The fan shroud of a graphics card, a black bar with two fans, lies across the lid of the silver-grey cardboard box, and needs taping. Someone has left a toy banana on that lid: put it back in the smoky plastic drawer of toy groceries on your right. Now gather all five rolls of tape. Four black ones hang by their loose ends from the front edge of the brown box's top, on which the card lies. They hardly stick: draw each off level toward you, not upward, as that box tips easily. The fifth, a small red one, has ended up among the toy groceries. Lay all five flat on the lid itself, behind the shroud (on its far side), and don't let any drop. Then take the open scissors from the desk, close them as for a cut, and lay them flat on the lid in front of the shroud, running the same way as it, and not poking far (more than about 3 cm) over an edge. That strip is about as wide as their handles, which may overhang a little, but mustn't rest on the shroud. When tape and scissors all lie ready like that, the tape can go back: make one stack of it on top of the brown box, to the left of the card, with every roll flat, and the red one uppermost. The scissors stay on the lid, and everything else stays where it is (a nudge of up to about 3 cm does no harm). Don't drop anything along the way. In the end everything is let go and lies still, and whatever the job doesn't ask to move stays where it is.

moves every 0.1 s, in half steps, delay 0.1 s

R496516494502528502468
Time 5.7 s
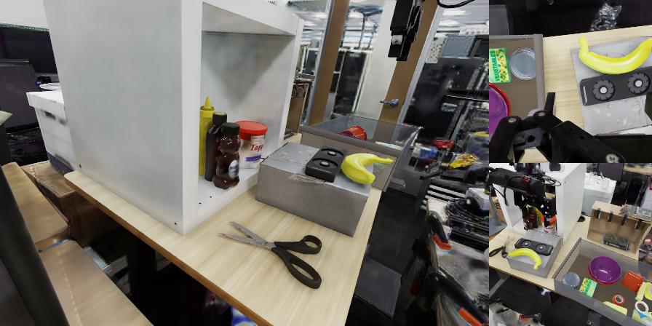C524 R587496385505600495436499423087e676423312

R495534488504556506468
R491548481503578510471
R493554478505588512481
R497550476507592512491
R499548476507594512500
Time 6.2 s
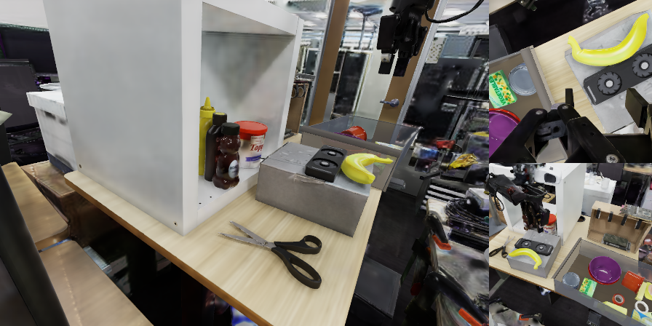C524 R584503383500600495413498451055e675423309

R499544476507596512500
R499544478509596513500
R501544480509598513500
R501544480509598513500
R501546480509598513500
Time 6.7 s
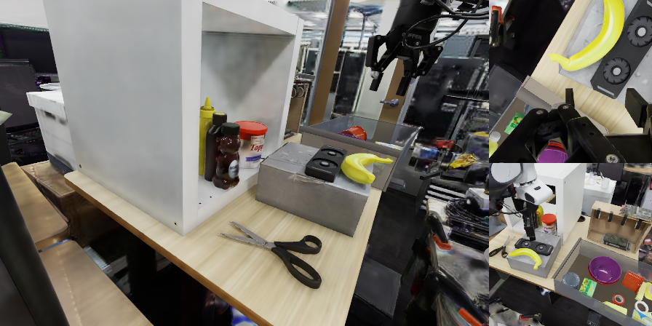C524 R582512379494600501401494508055e675427299

R503546482509598513500
R503546482509598513500
R503548484509598513500
R503548484509596513500
R503548486509594513500
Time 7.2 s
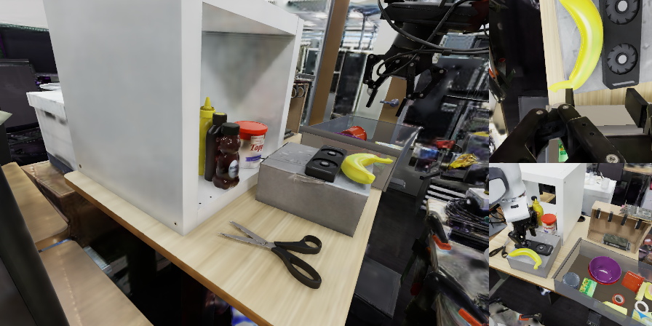C524 R581521376491599510423487563055e673431289

R504532492507566510500
R506516498506540508500
R506502504504520506500
R504498504502512504500
R502496504502508504500
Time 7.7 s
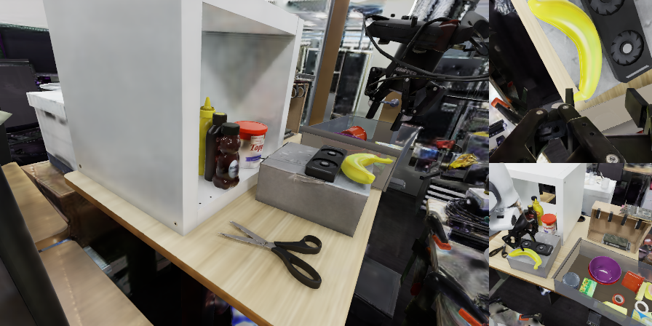C524 R581527374492598515447483583055e672435283

R500498504502506504500
hold
hold
hold
hold
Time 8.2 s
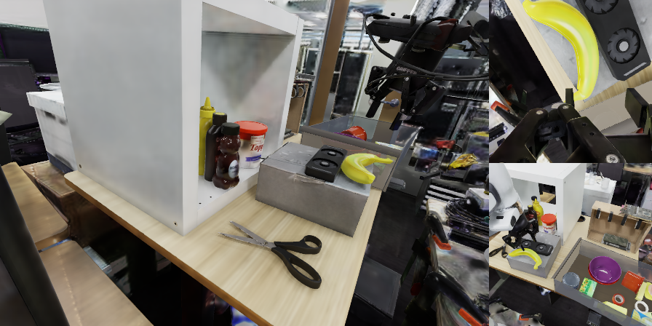C524 R581526375491598516450481585055e672436281

hold
hold
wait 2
R496530504
R493560510
R491584512
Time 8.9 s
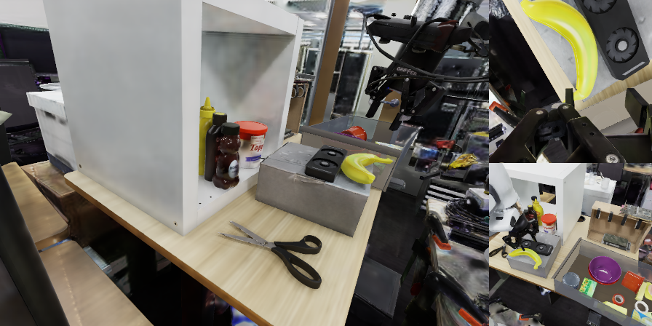C524 R581527375490598518450480585055e671436281

R494578508
R492574508494498496500
R488564505494498498500
R486558507
R488552505
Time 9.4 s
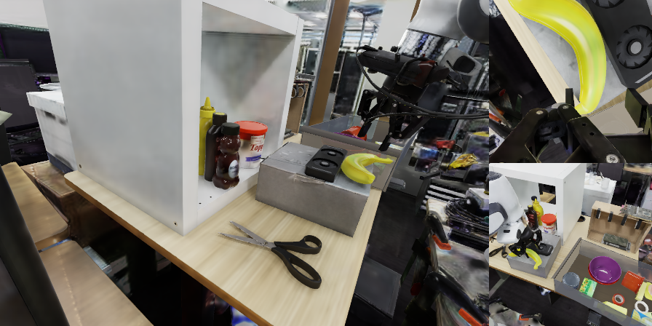C524 R581540377491598518451480585055e665430288

R490546503e452472539
R492538504e456478532
R492532504
R494528504
R492526502498494498500
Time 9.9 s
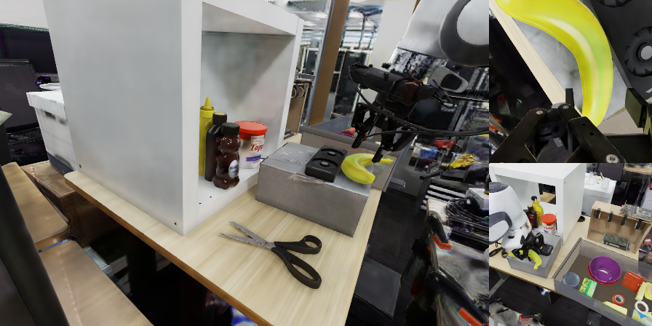C524 R580547378491598518452480586055e658426293

R492526502498494498500
R494524500498494498500
R494518500
R496512500
R496508500
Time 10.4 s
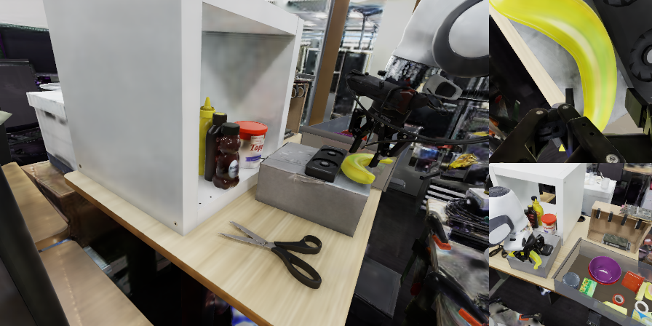C524 R580550379491598518452480585055e655424296

R496504498
R494504498
R494504498
R494502500
R494500500
